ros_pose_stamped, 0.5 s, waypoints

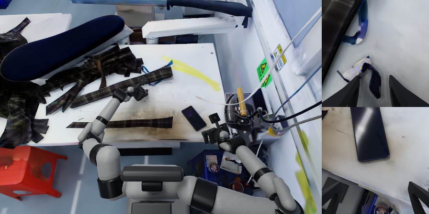R 295 -283 98, 57 23 -79, 38 -92 1, 89. L 592 89 15, 45 -55 -70, -78 -62 -1, 39. Camera -109 -29 1057, 49 1 -87, 1 -100 0
right_pose: {position: {x: 0.2951, y: -0.2825, z: 0.0978}, orientation: {x: -0.928, y: -0.185, z: -0.318, w: 0.058}}
right_gripper: {position: 0.0892}
left_pose: {position: {x: 0.5919, y: 0.0889, z: 0.0154}, orientation: {x: 0.831, y: -0.402, z: 0.349, w: 0.164}}
left_gripper: {position: 0.0387}

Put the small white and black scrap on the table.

right_pose: {position: {x: 0.2871, y: -0.2816, z: 0.1040}, orientation: {x: -0.930, y: -0.185, z: -0.314, w: 0.057}}
right_gripper: {position: 0.0899}
left_pose: {position: {x: 0.5921, y: 0.0899, z: 0.0134}, orientation: {x: 0.830, y: -0.402, z: 0.350, w: 0.163}}
left_gripper: {position: 0.0395}
